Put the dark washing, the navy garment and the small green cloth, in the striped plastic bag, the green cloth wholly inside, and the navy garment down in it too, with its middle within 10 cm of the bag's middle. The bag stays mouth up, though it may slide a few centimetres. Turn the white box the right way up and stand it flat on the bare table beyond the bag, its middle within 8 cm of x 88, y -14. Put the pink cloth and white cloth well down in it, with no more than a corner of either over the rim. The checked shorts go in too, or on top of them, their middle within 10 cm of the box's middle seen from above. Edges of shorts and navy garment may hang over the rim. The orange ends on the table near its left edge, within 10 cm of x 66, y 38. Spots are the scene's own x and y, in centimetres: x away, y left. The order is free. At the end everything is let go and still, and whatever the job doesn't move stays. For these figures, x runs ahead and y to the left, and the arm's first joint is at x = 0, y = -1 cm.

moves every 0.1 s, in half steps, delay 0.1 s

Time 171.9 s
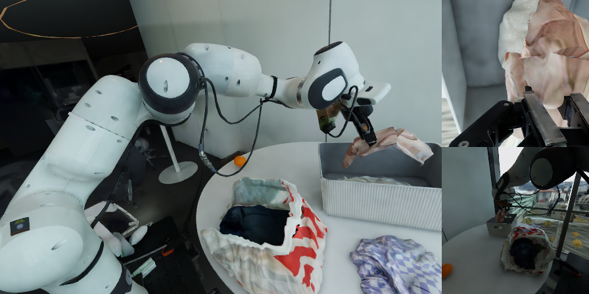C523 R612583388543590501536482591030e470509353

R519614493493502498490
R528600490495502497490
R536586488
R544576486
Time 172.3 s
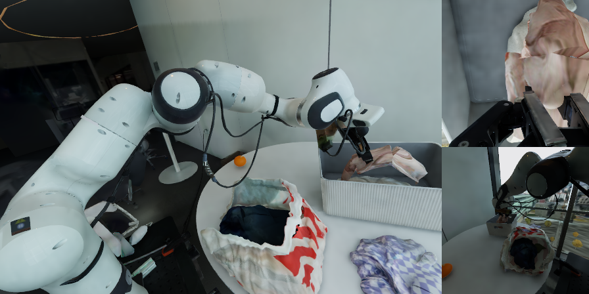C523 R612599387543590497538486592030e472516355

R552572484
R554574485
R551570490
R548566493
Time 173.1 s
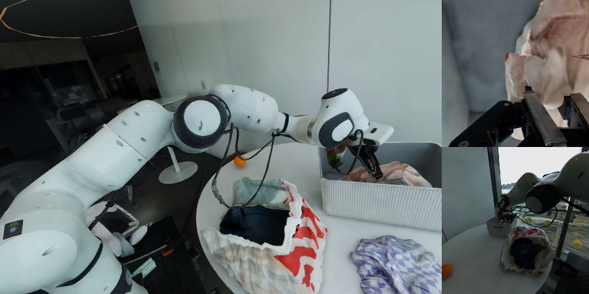C523 R619612384544590495538487592030e479529353

R513518503504500501540
R513520501504500501540
R510520499504500501539
R507514502502500501529
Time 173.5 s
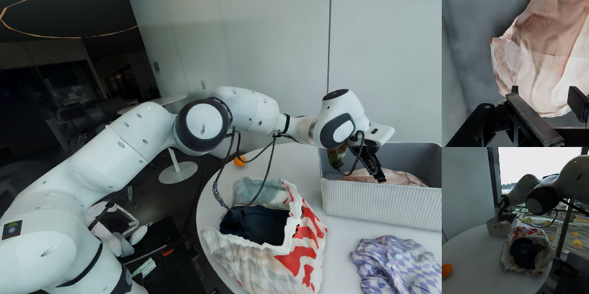C523 R620613384544590496538486592064e479531352

R504506507502500501519
R500498508502498501510
R498496507
R497496503
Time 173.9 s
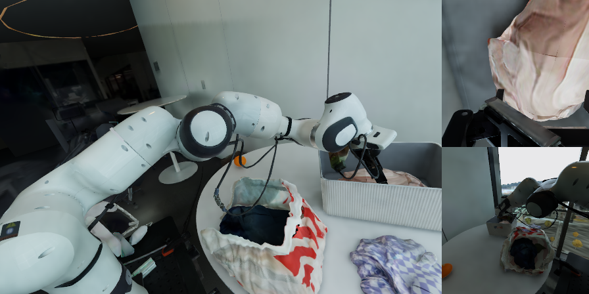C523 R621615384544590497538485591088e481534351

R496498499
R497498497
R497500495
R497500497
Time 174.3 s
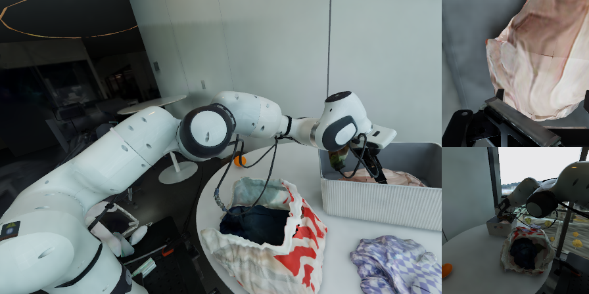C523 R621615385544590497538485591088e481534351

R497500497
R496500499
R496500499
R496500499
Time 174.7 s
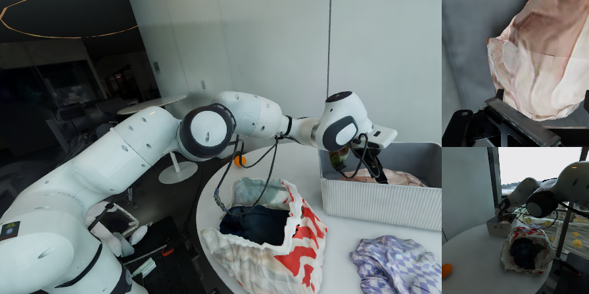C523 R621615384544590497537485592088e481534351

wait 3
R498496499
R498496501
R498496501
hold
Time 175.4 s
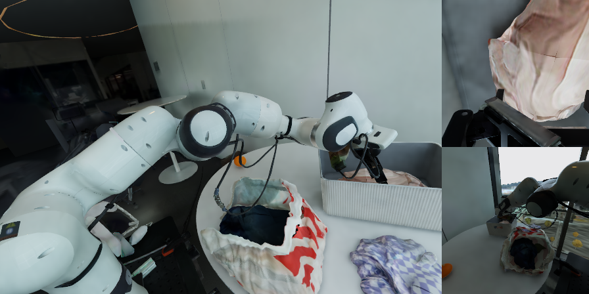C523 R621615384543590497537485592088e481534351

hold
hold
hold
hold
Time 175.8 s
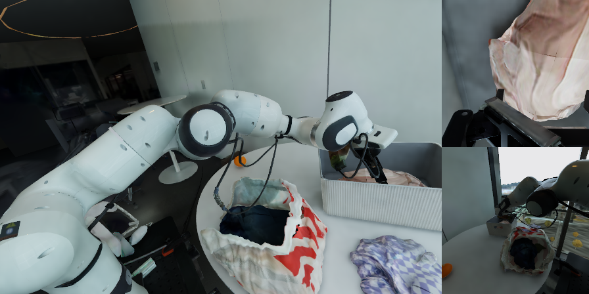C523 R620615384543590497537485592088e480533351

R501476502
R502454501
R499406498
R492368494501500502500
R475340486503500510500
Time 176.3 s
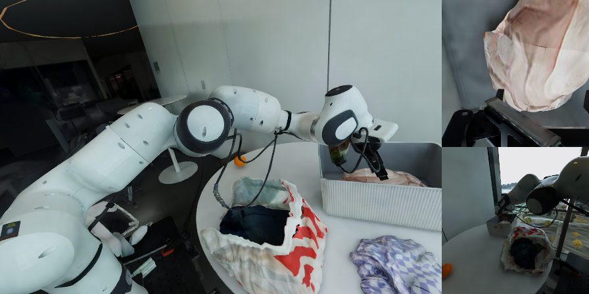C523 R621608385545589499536483592088e480529351

R461326479506500515500
R442334454508502521500
R428346434509502525500
R415390399507504527500
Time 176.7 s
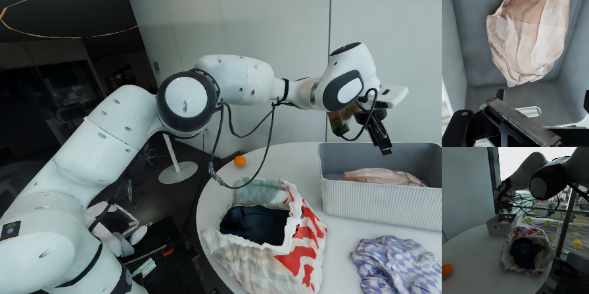C523 R617582383540592502537482591088e476514349

R405426370505506528500
R401468347503508526500
R399496335501510527500
R398510331500512525500
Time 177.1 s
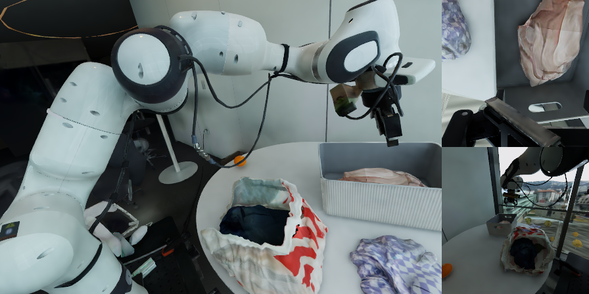C523 R606569366528596504541485590088e469498342

R401512332500512523500
R401508332499512521500
R403502332497512521500
R405498331497512521500
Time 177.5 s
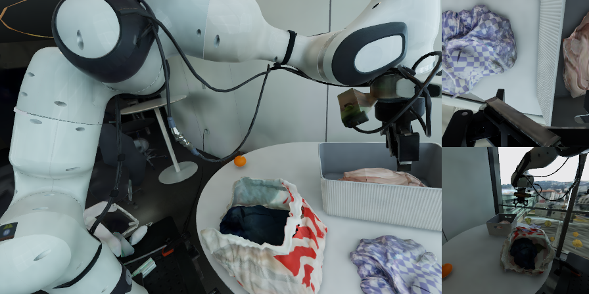C523 R592572342516599503547490588088e462487334

R408496328495512520500
R416496334493512519500
R422494343492512517500
R443492374493510512500
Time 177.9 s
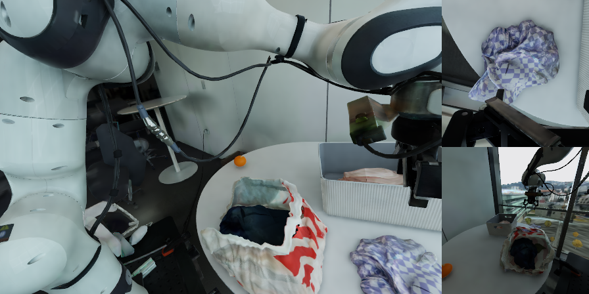C523 R578574319505600503552494585088e457480327

R461490403492508508500
R481488437491506505500
R495486458490504503500
R504486470490504501500
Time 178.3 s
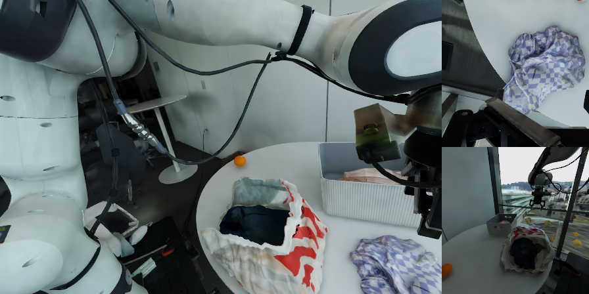C523 R570574308500600504554497584088e454478323

R509486471492504500500
R509484471492504500500
R511484470492504500500
R512484474492504500500
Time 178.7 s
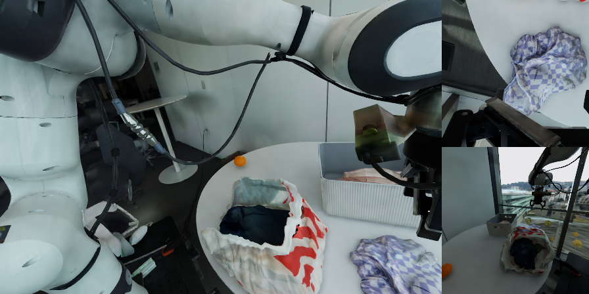C523 R570574308500600503554497584088e454478323

R511486480494504500500
R510492489
R507498494
R506502498
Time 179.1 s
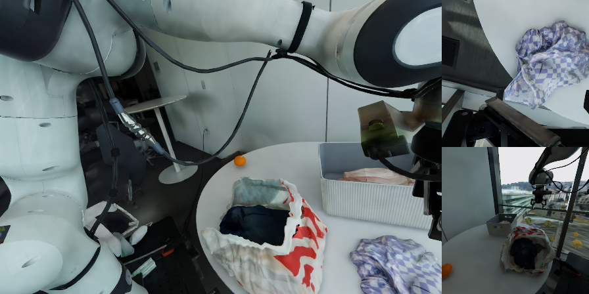C523 R571572305500600500555499584088e454478323

R504504499
R504506499
R504506499
R504506499
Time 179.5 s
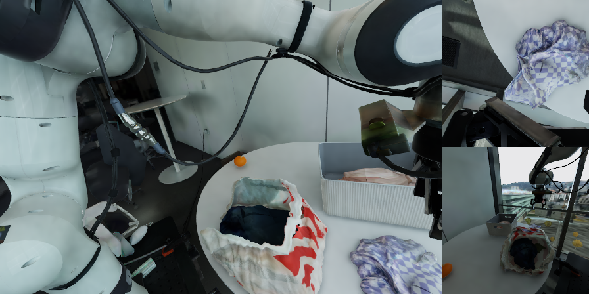C523 R571572305500600500556500583088e454478323

R502504499
hold
hold
hold
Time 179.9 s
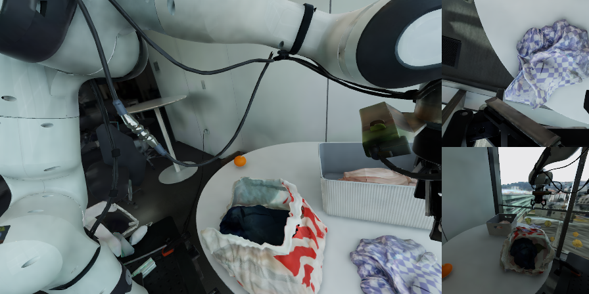C523 R571573305500600500556500583088e455478323

hold
R505518505500500500460
R511538510500500500460
R521578517502498499460
R532614527501496498467
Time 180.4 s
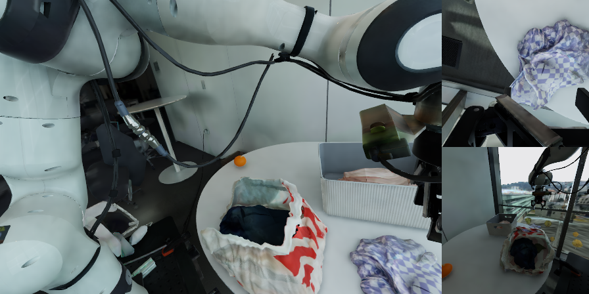C523 R571575305499600499555501583069e456479324

R543644536503496497477
R547664537503494497487
R549670536503494497500
R555668535505494495500
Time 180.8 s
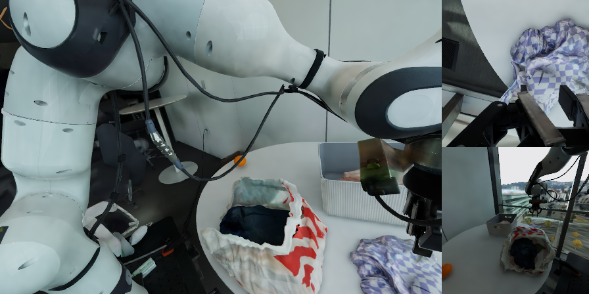C523 R575594309498600498555503584040e464487327

R554660533505494495500
R551652530505494495500
R543628522505496495500
R535606515505496495500
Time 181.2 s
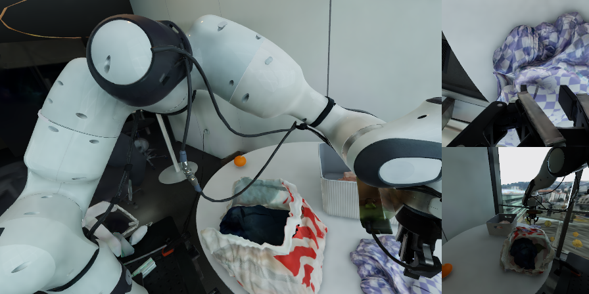C523 R579618313497600498553503585040e474499331

R528584511504496493500
R523570510506498492500
R521556509507498494500
R517548508507498494500
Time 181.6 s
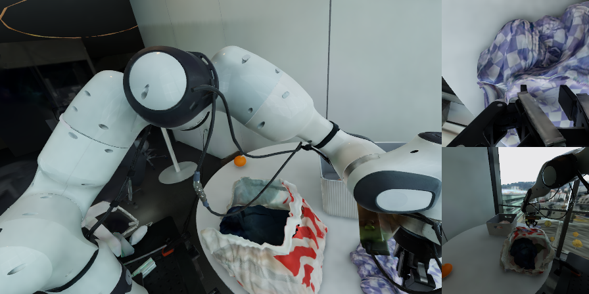C523 R581632314497600497553504585040e479507331

R517532508507498494500
R512526507507498494500
R508526508505498495460
R508524506505498495460
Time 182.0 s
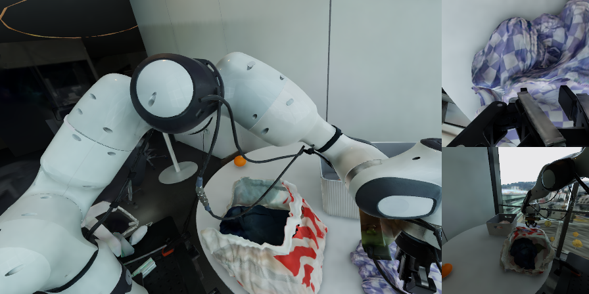C523 R582634314498600498553503585039e481510331

R506524507505498495463
R503526503503498495474
R500522500503498497484
R498518499502498499491
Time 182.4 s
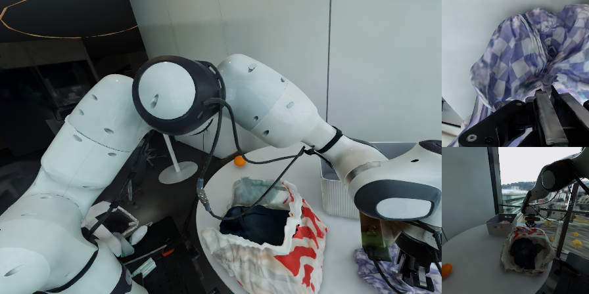C523 R584635315500600499552501585010e481510331

R498516499502500499491
R498516499500500500491
R498516499
R498516499
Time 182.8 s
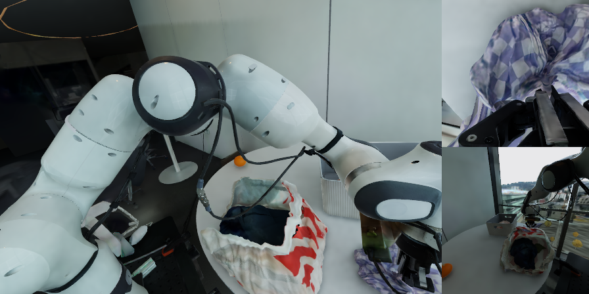C523 R584635315500600500552500585010e481510331

R498516499
R498516499
R498516499
R498516499
R498516499
R498516499
R498516499
R498516499
R498516499
R498516499
R498492499
R498468499
R496418499
R496368499
R492320500
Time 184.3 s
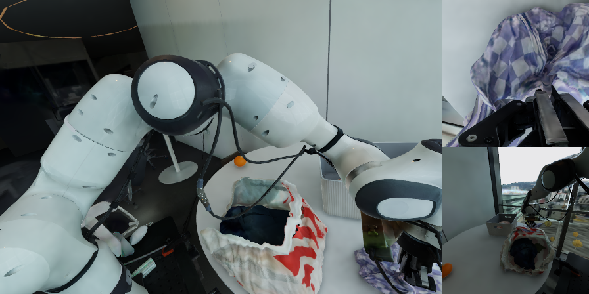C523 R585633315501600500552500585010e480509331

R485288504
R480278512500500500491
R478280516499500498491
R479288522499500496491
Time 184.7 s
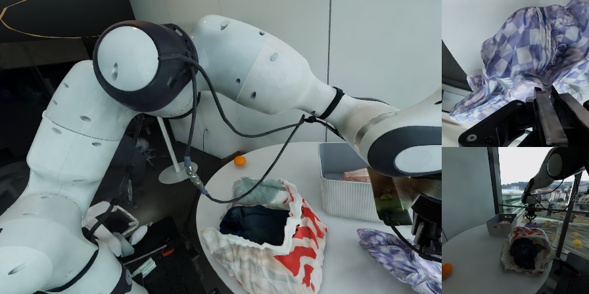C523 R588607315503600501551498586010e474498329

R480296526498500494491
R483300529498500492491
R487300528498500492491
R486310526498500492491
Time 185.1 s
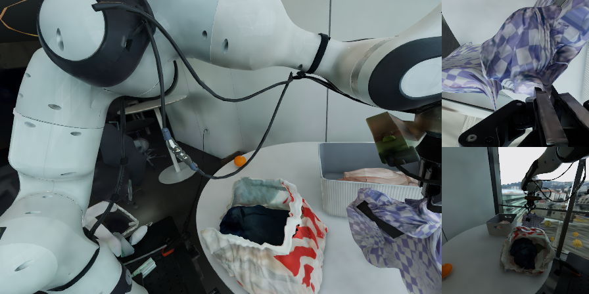C523 R589579319508600502549494587010e466488328

R488318524498502492491
R485356514497502495491
R484390509
R482434501496504501491
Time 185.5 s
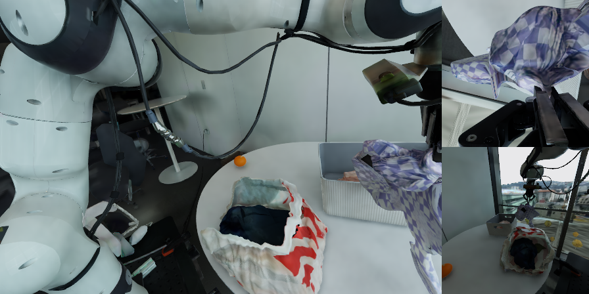C523 R590555324514599503547491588010e461483327

R482462495494504502491
R481476493495504503491
R481480493495504503491
R481480493495504503491
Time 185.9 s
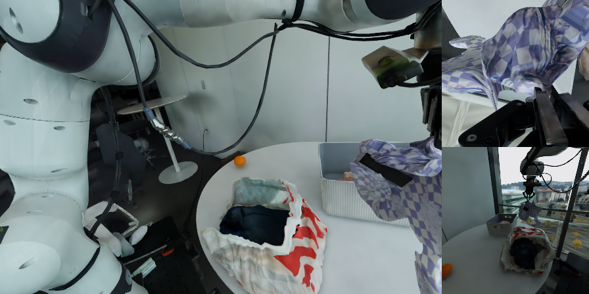C523 R590551324515599503546491588010e460482326

R481480493495504503491
R484480496
R487482499
R490488501
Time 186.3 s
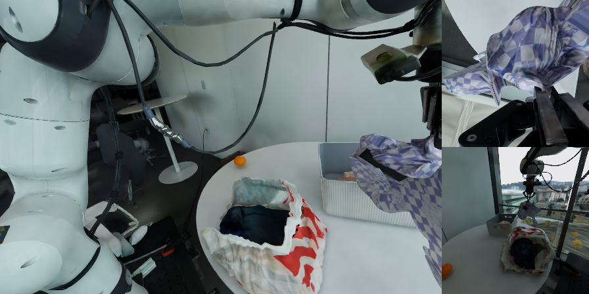C523 R589550324513599500548493588010e460482327

R494494500
R496500499
R498504499
R498506499
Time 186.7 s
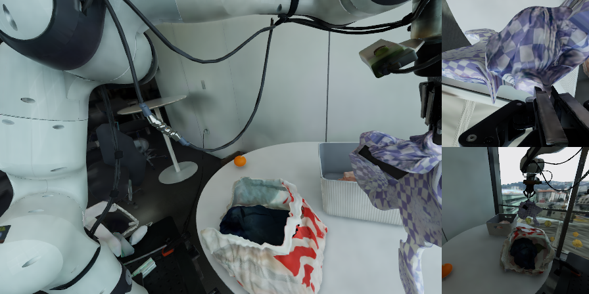C523 R588548324513599500548493587010e459482327

R498506501
R498504501
hold
hold
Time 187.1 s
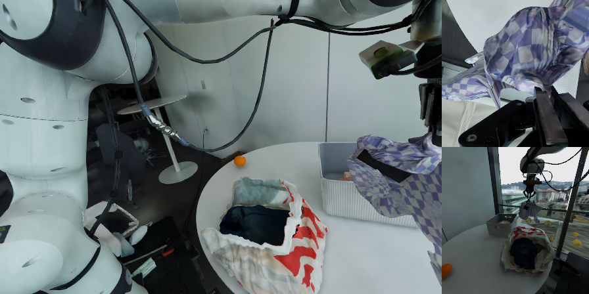C523 R588549323513599500548494587010e459482327

hold
hold
hold
hold
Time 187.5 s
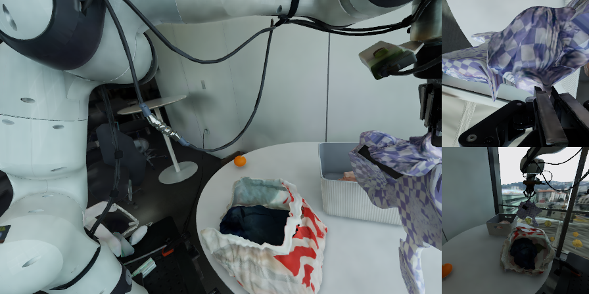C523 R588549323512599500548494587010e459482327

hold
hold
hold
hold
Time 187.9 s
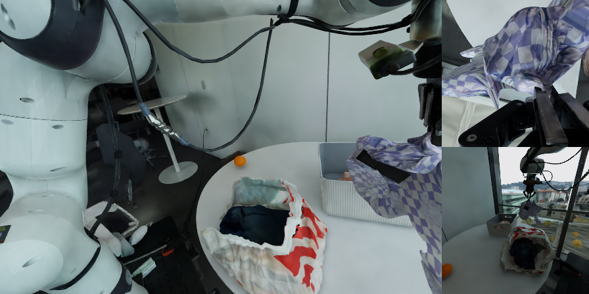C523 R588549323513599500548494587010e458481327

hold
hold
hold
hold
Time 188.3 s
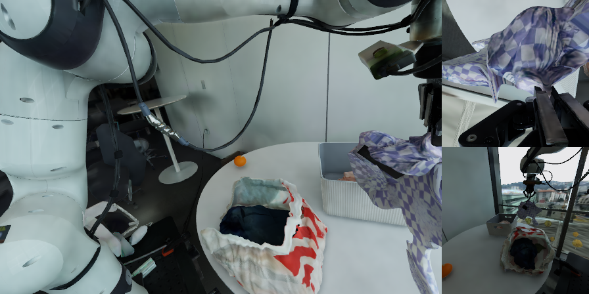C523 R588549323513599500548493587010e458481327

hold
hold
hold
hold
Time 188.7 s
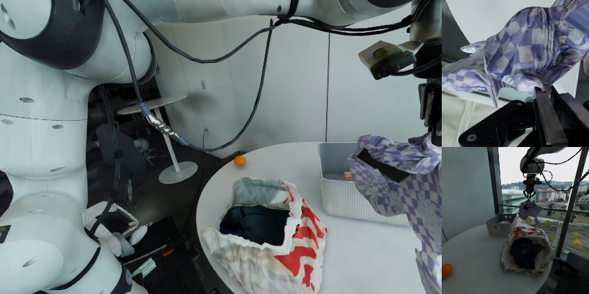C523 R588549323513599500548493587010e458481327

hold
hold
hold
hold
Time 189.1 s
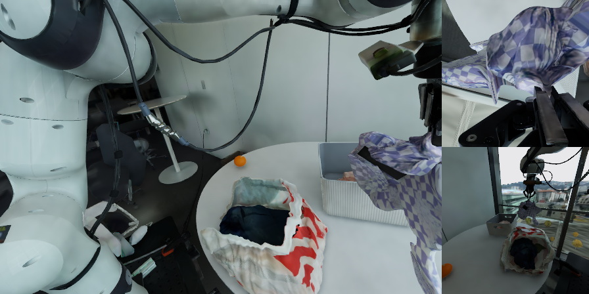C523 R588549324513599500548493587010e458481327

hold
hold
hold
hold
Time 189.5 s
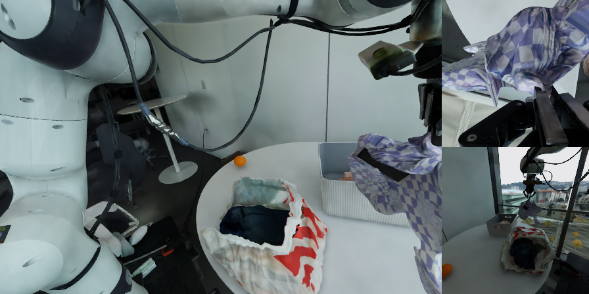C523 R588549324513599500548493587010e458481327

hold
hold
hold
hold
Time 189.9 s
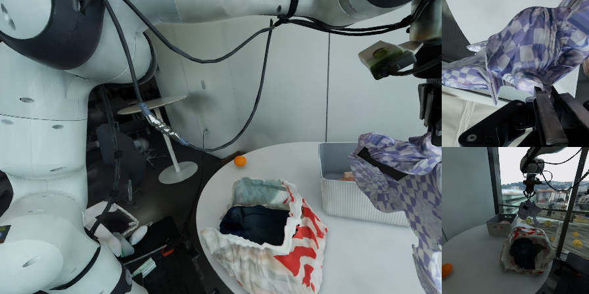C523 R588549324513599500548493587010e458481327

hold
hold
hold
hold
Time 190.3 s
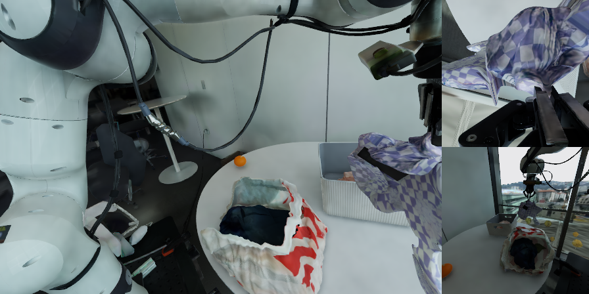C523 R588549324513599500548493587009e458481327

hold
R504480507
R509458516
R519420540501500498491
